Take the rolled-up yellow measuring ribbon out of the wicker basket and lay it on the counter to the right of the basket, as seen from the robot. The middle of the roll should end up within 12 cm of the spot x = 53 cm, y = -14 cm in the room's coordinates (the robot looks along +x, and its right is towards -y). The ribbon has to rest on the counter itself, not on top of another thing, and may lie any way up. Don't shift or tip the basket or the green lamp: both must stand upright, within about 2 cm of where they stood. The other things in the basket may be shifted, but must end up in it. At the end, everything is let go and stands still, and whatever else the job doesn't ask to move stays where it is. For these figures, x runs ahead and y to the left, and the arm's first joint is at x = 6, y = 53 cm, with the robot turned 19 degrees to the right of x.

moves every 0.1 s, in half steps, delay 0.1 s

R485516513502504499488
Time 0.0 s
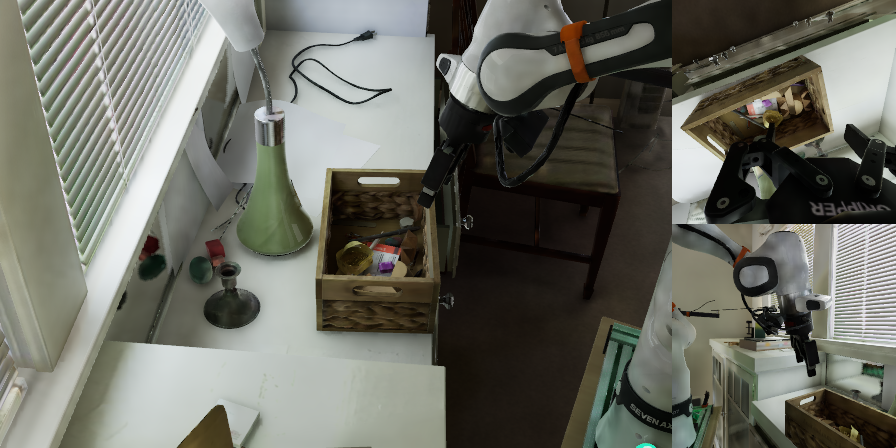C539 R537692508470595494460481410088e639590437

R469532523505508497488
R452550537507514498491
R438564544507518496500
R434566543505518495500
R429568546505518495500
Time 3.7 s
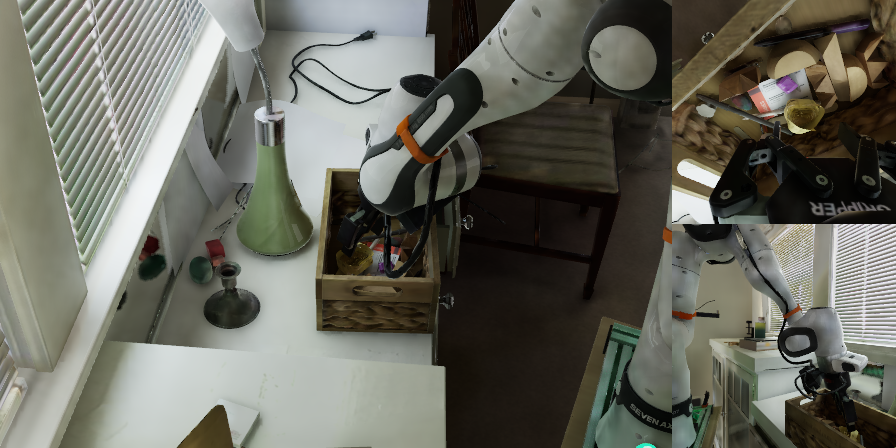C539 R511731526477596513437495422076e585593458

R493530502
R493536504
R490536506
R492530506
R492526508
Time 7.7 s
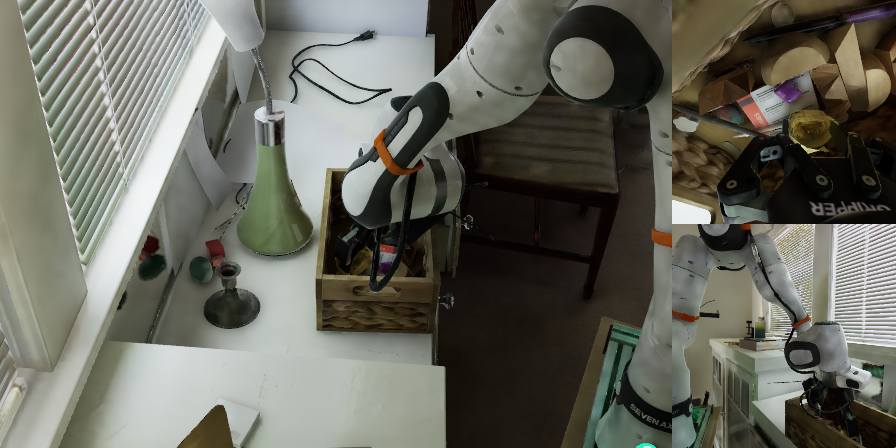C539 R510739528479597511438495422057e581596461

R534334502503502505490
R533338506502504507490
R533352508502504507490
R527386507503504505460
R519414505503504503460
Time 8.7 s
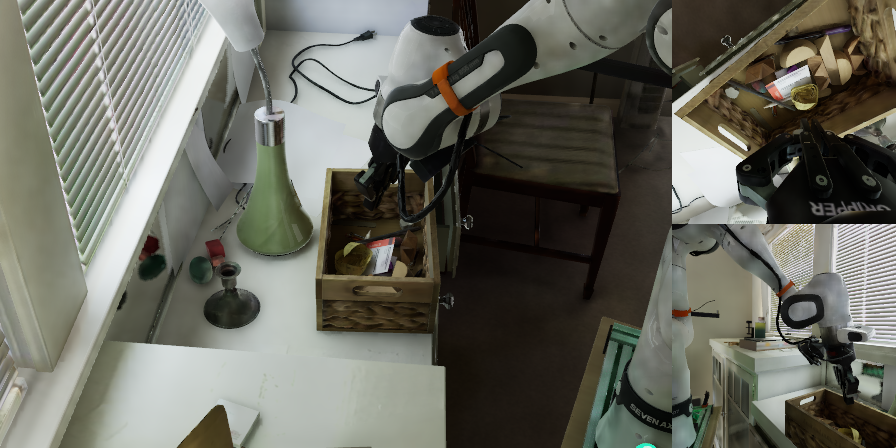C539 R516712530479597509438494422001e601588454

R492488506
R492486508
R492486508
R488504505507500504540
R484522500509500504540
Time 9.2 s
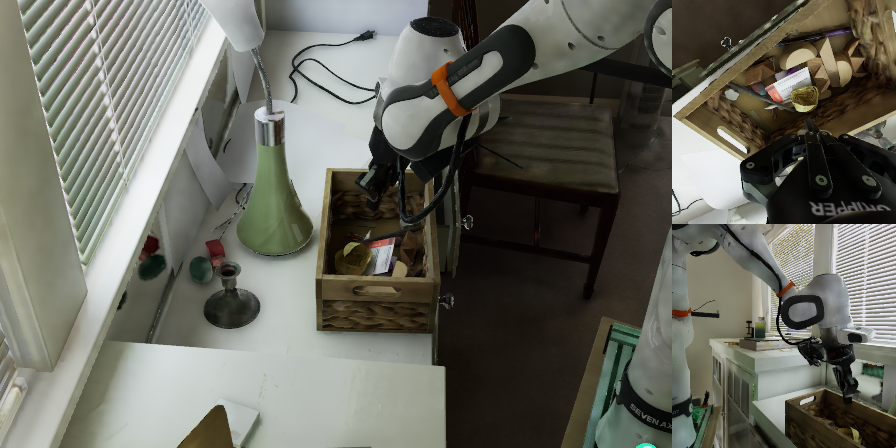C539 R516712529479597509438494421004e600588454

R478546497513500505540
R479564493515500506540
R483562494513500505540
R484556496513500505540
R484546498511498505530
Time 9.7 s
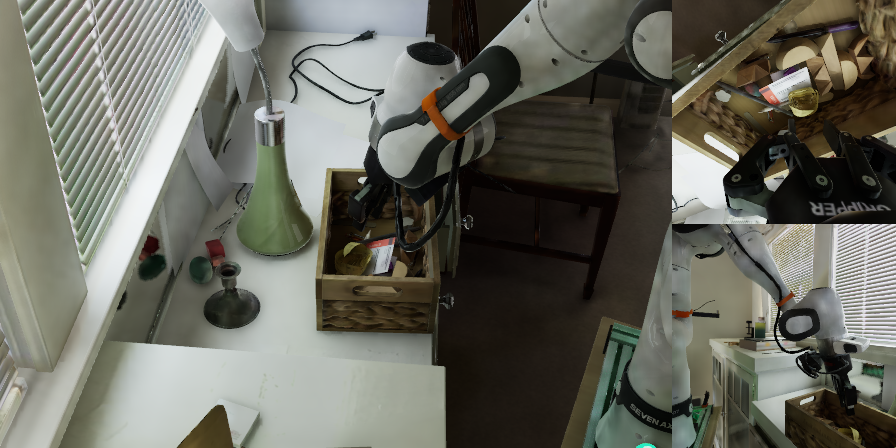C539 R513721528477596514439497421052e595590455

R485536501511498505521
R486530499509500504511
R490520500509500504500
R490516500507500504500
R490514500507500506500
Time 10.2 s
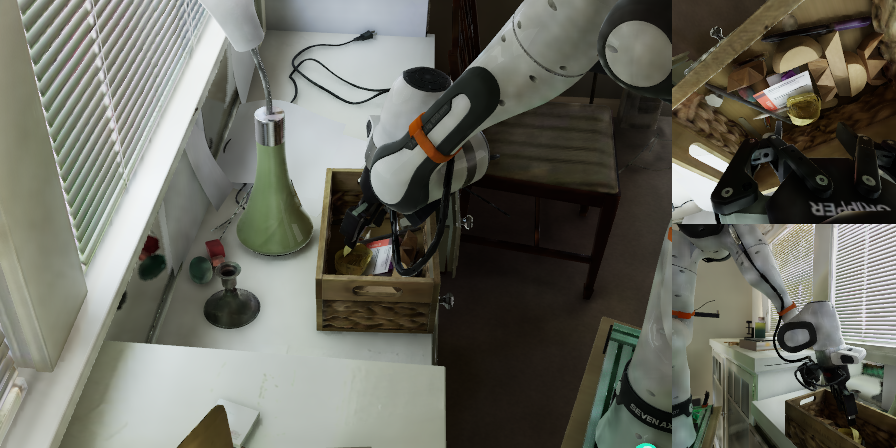C539 R512727527477596516439499420072e589591456

R490514500507500506500
R490516500507500506500
R494516500507500504500
R497510503505500503500
R499504506505500503500
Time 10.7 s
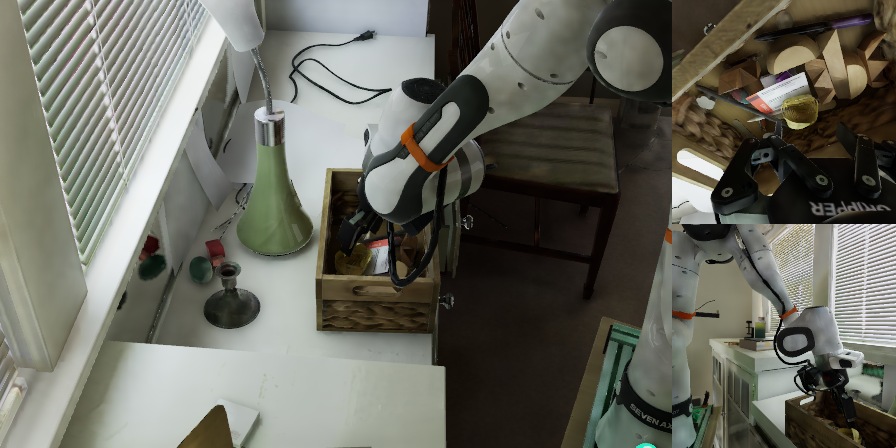C539 R510730526476596517440499420072e586592457

R500500508505500503500
R498496508505500503500
R498496508505500503500
R500498506
hold
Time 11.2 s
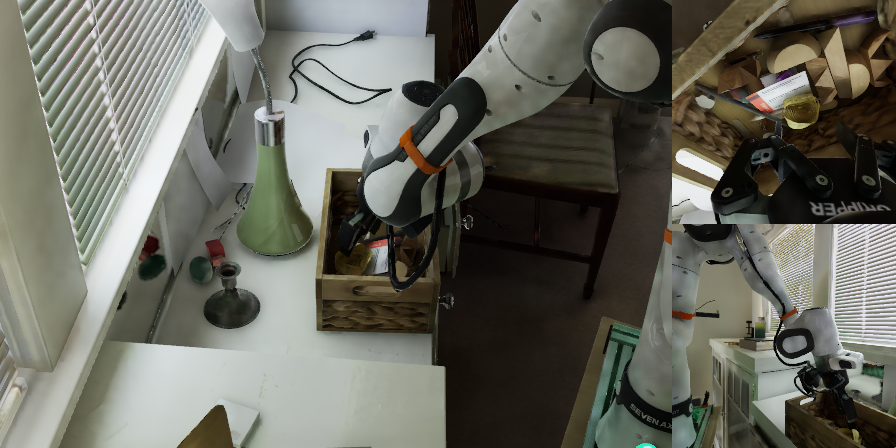C539 R510730527475595519440500420072e586593457

hold
hold
hold
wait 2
R498514500
R498530500499500498500
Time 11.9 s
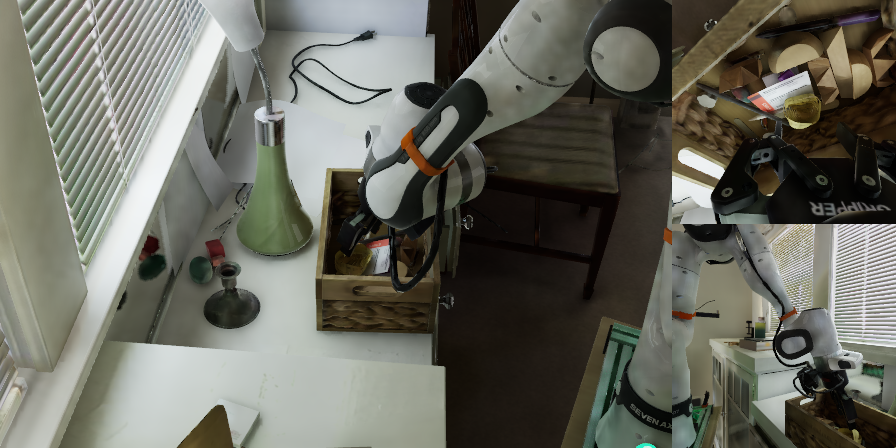C539 R510730527475595519440500420072e585593458

R498544501
R497550505
R494540507499500498500
R489534512
R485526513
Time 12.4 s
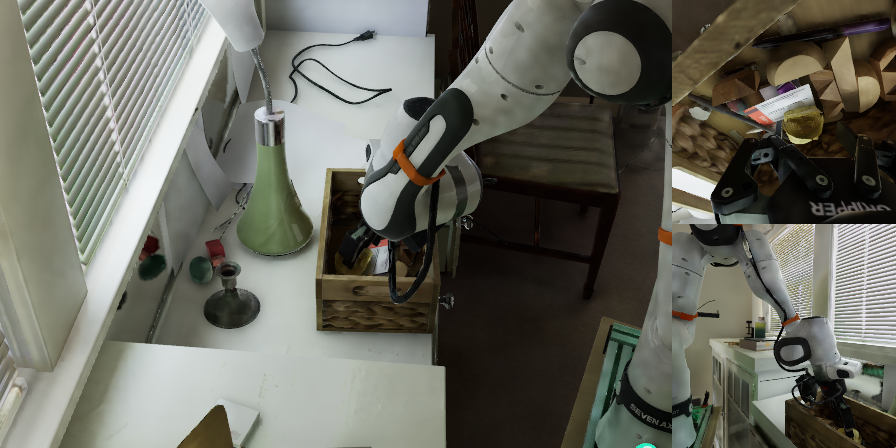C539 R511738526476595518440500420072e581595460

R483522512
R485518511
R485518511
R485518511
R487516511
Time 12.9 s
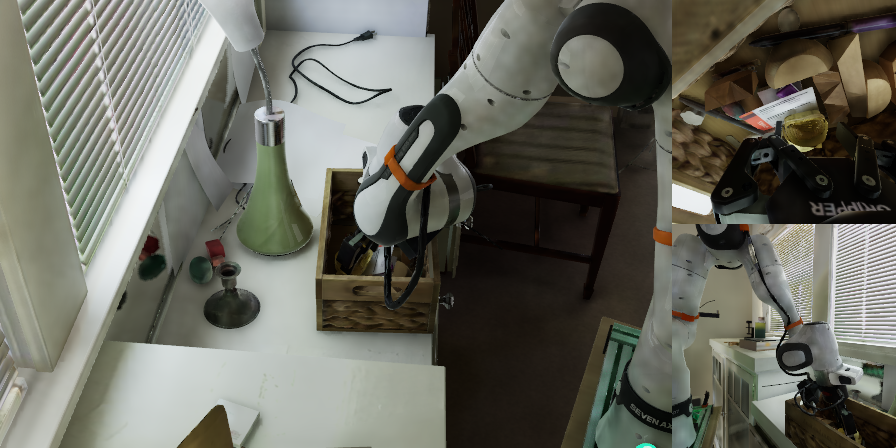C539 R510741527476595518440500420072e578597462

R487514509
R490514508
R490512508
R490508508
R490504508
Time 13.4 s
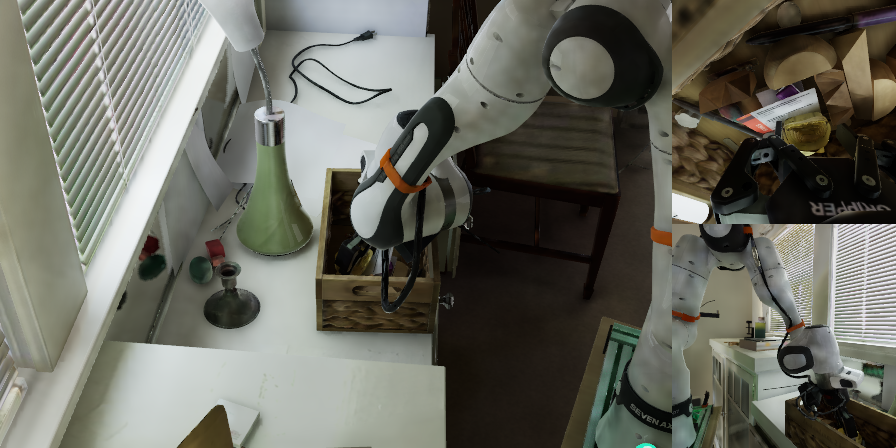C539 R509743527476595518440501420072e577599463

R490502506
R492500506
R493500504
R495500503
hold
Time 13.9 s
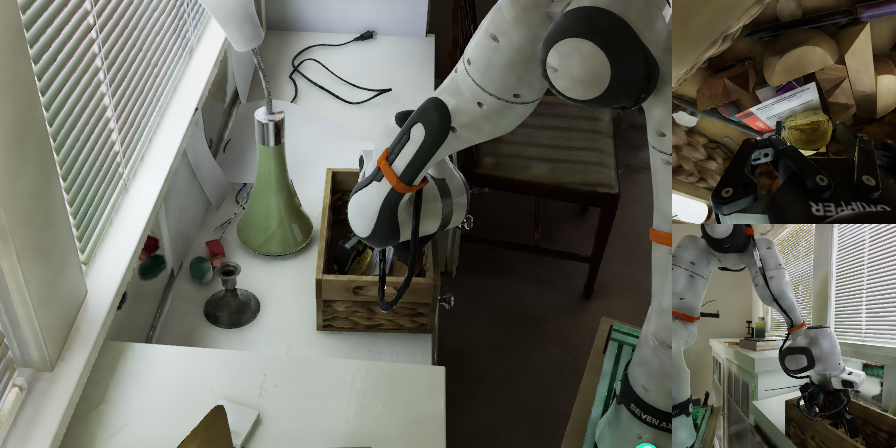C539 R508743528476595518440500420072e576599464

hold
hold
hold
R500500498498500500460
R500500498498500500460
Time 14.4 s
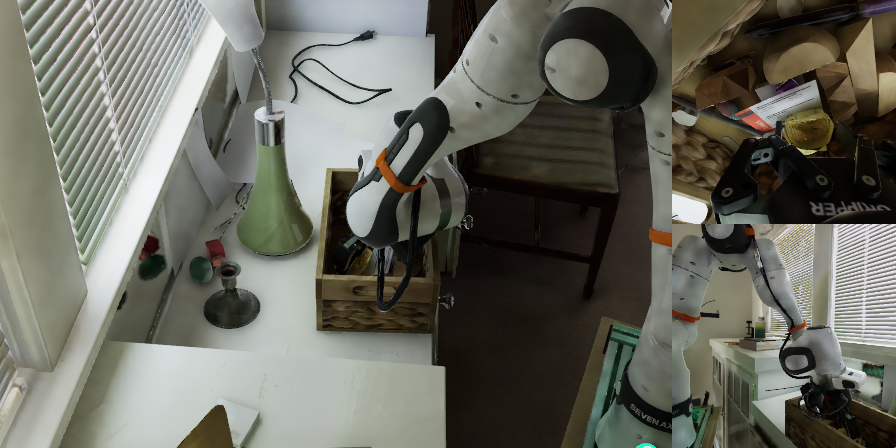C539 R508743528476595519440500420069e576599464

R500500498498500500460
R500500498498500500460
R503500497498500500460
R502500499498500500460
R502500499498500500460
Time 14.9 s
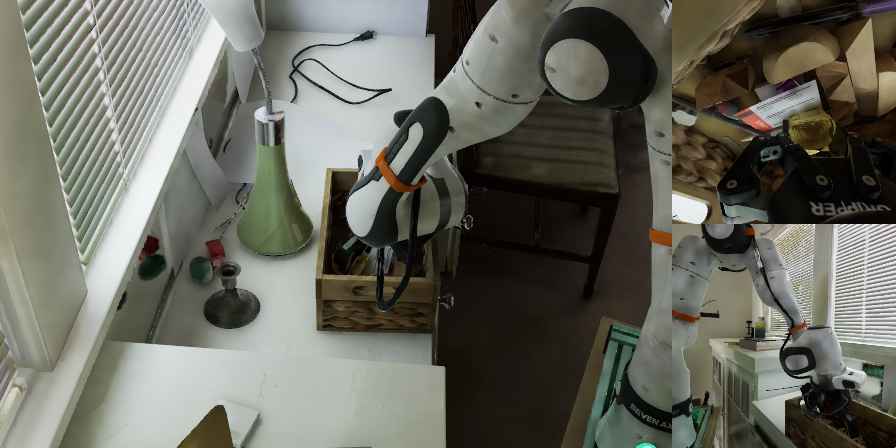C539 R508743528476595518440500420057e576599464

hold
hold
hold
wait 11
R506482493
R511464490
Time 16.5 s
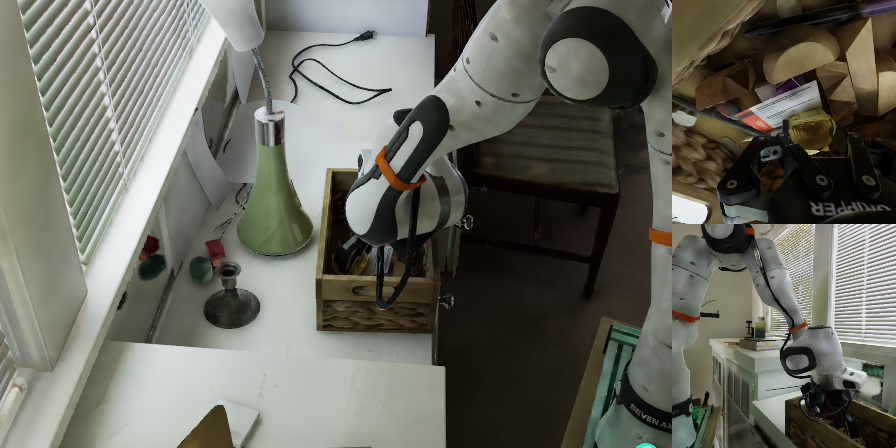C539 R508743528476596517440499420057e577598463

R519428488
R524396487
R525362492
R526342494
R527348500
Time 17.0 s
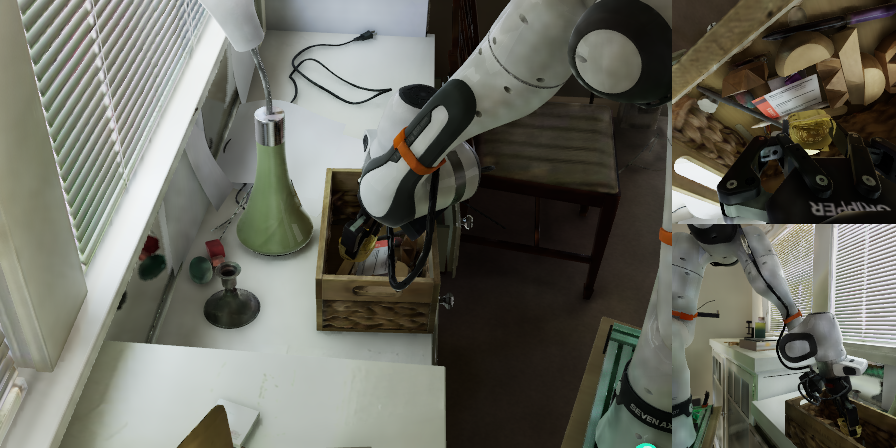C539 R512729529478596517441501419056e587593458

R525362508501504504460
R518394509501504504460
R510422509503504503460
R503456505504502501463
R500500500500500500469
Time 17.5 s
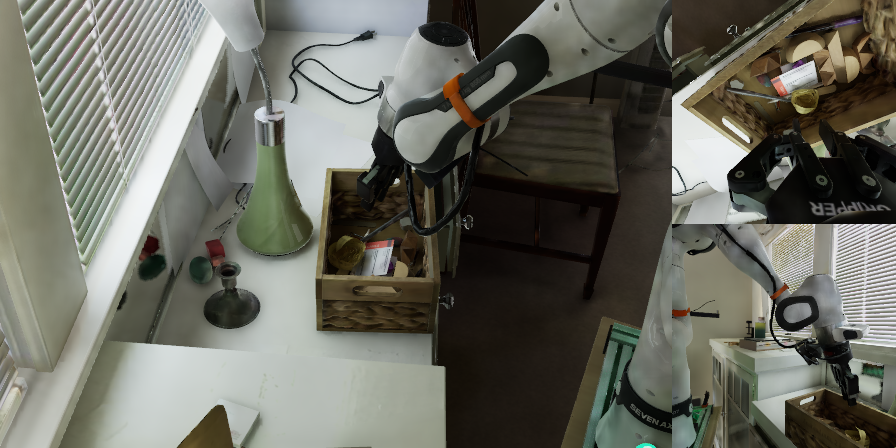C539 R516709531476596516441499419026e604587453

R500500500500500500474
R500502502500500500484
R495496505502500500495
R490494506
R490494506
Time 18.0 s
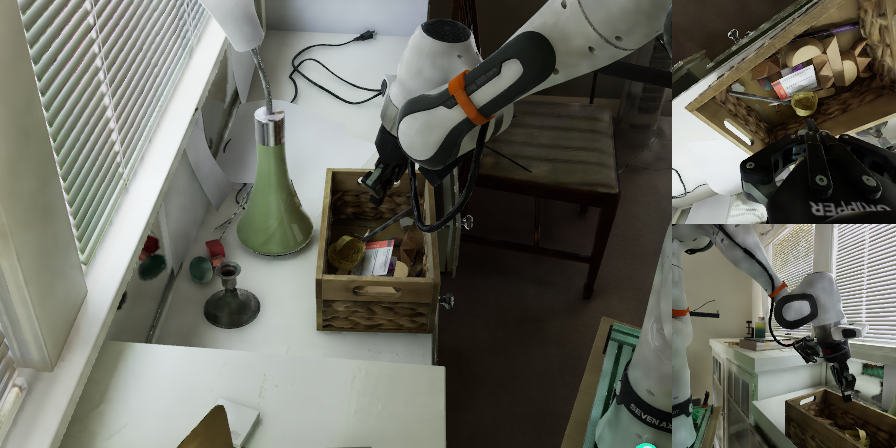C539 R517710530477596515441498419000e605587453

R490494506
R480514505506490500540
R470534505511478497540
R459558506516468494540
R454576509518464494540
R460568513516472496540
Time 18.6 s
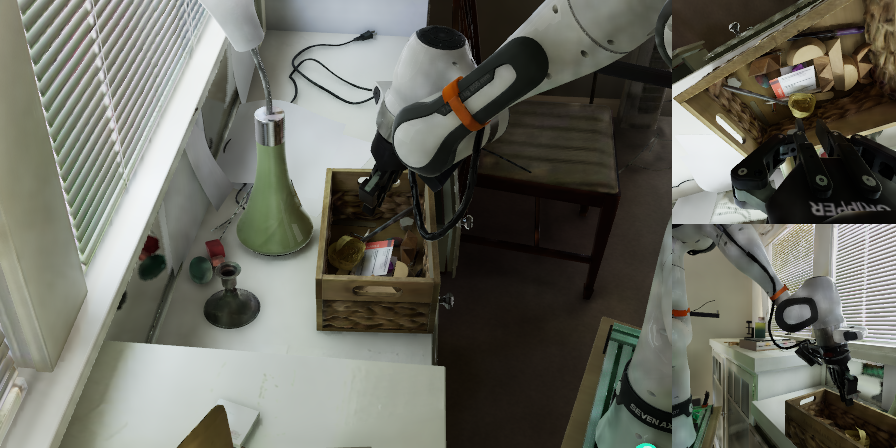C539 R515715528477596515452503412033e601588454

R461564515516476496540
R463552518516478496532
R461544517515478498523
R463536516513482499513
R468532515511486499500
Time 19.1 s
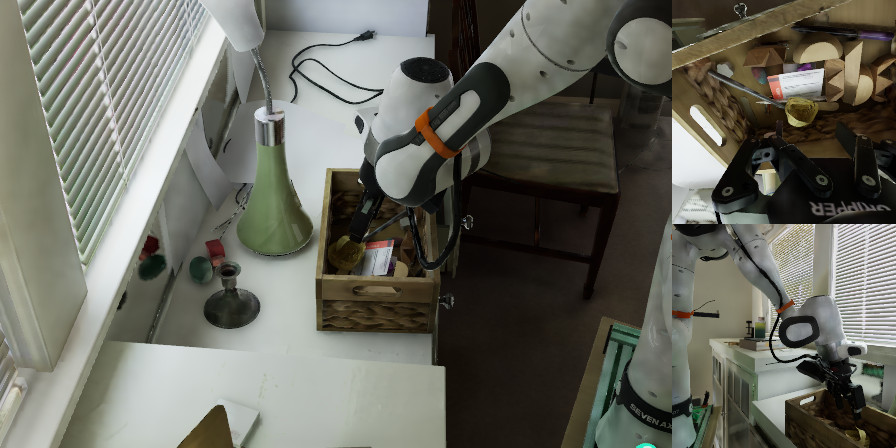C539 R511724528478596518466510407075e591591456

R471528516511488499500
R473524516510490500500
R475522517508490500500
R476522515508490500500
R476522515508490500500
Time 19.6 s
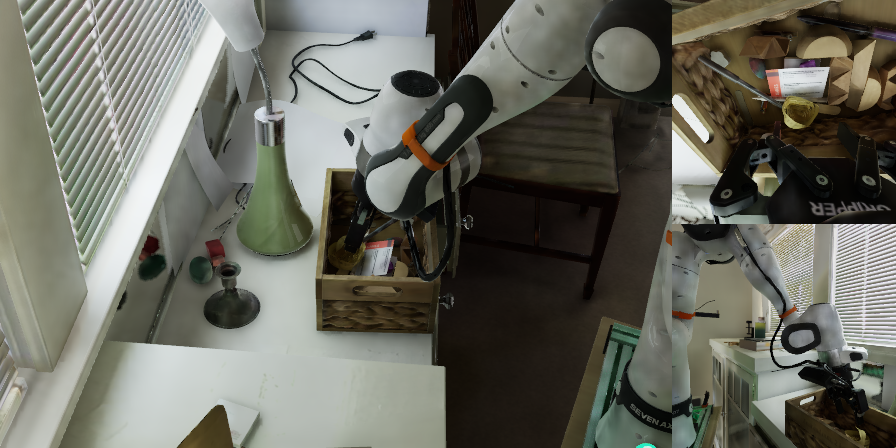C539 R509728528479596519473513405075e586593457

R480518516508494502500
R482514516507496504500
R484510517505500503500
R486506515505500503500
R486504515
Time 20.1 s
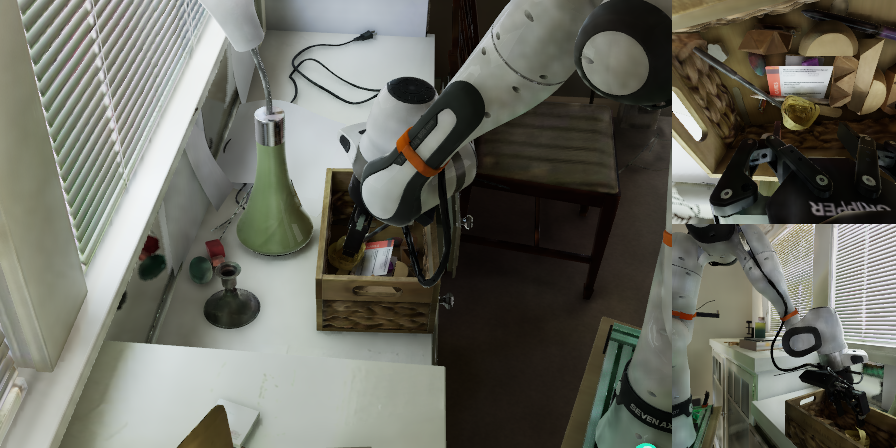C539 R508730529479596520476514404075e584594458

R486504515
R489506512
R492506508
R495504505
hold
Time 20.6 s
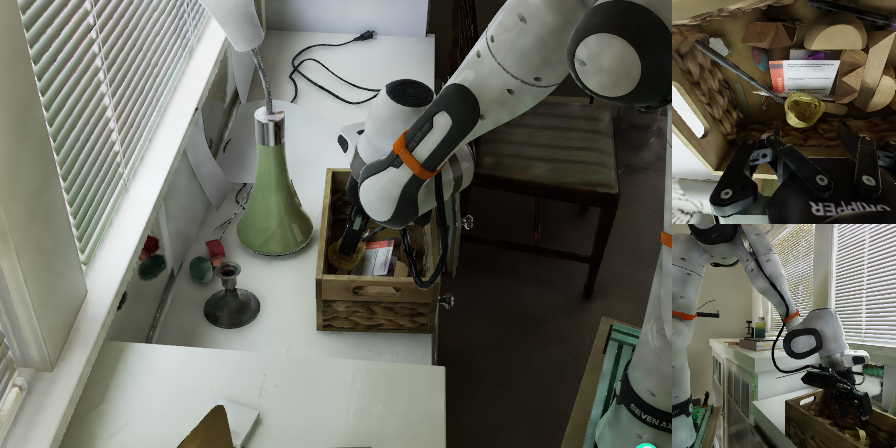C539 R506731530478595522475516404075e582594458

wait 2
R502496499
R503498497
R503498497
R503498497
R503498497
R503498497
R503498497
R503498497
R503498497
R503498497
R503498497
R503498497
R503498497
R502516499500496500500
R500534500500492498500
R500534502500494498500
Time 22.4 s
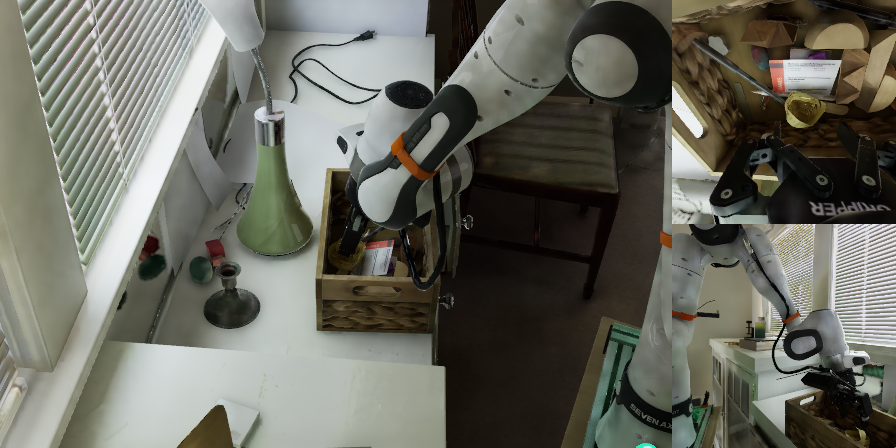C539 R506732530477595521477516404075e581595459

R496544507500494498500
R493548513
R490546514
R488544516
R484540517
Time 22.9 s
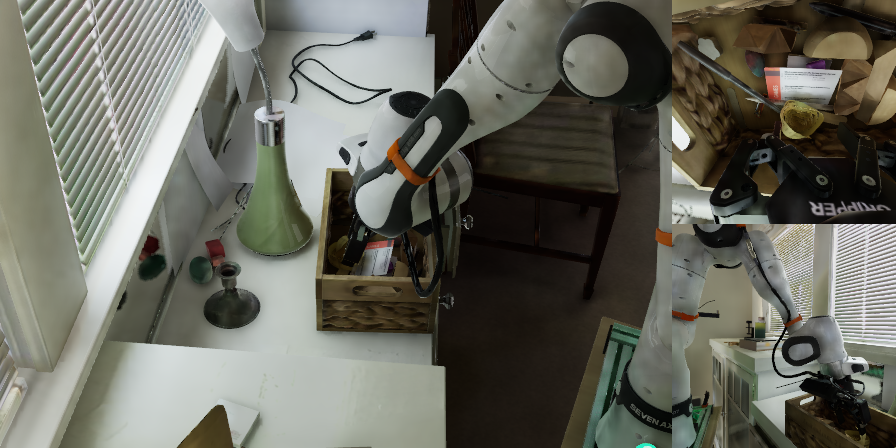C539 R507737529477595520480515403075e579596461

R481538518
R481532518
R481532518
R481532518
R484530517
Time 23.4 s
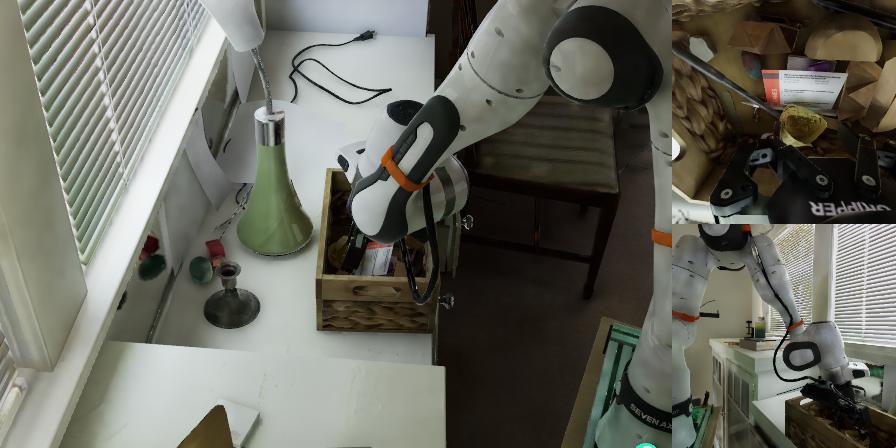C539 R507740530477595520480515403075e577598463

R484528517
R484526517
R486522515502500499460
R486520515502500499460
R486518513502500499460
